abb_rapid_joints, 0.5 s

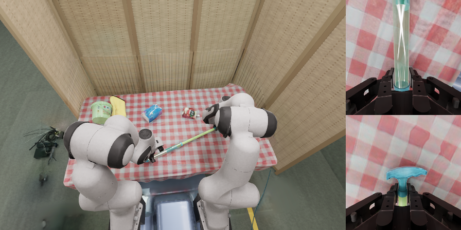R joints -9 23 -2 -133 2 156 7, 507 -349 25, 0 0 -100, -91 -42 0, 17. L joints 4 2 -26 -171 7 173 -10, 285 121 27, 0 0 -100, -91 -42 0, 26. Camera -159 10 1164, 57 -3 -82, -3 -100 2
T_ROB_R: MoveAbsJ [-8.6,23.0,-2.2,-133.2,2.2,155.9,7.3], vmax, fine, tool0;
T_ROB_R: g_MoveTo 16.7;
T_ROB_L: MoveAbsJ [3.5,2.2,-25.9,-170.6,7.3,172.8,-9.5], vmax, fine, tool0;
T_ROB_L: g_MoveTo 26.1;

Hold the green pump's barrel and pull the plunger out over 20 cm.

T_ROB_R: MoveAbsJ [-8.7,22.9,-2.2,-133.2,2.2,155.8,7.4], vmax, fine, tool0;
T_ROB_R: g_MoveTo 3.0;
T_ROB_L: MoveAbsJ [3.7,1.9,-26.1,-170.7,7.0,172.5,-9.3], vmax, fine, tool0;
T_ROB_L: g_MoveTo 6.6;
